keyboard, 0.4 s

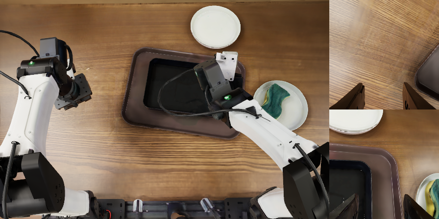R 193 768 358, 36 65 68, 93 -28 -22, 44. L -245 766 288, 6 99 13, 90 -11 42, 36. Camera 904, 0 95 31, 100 0 0

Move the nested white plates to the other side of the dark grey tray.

R> d2 r1 w17 k2 q9 l5 L> a45 f1 s38 k3 q8
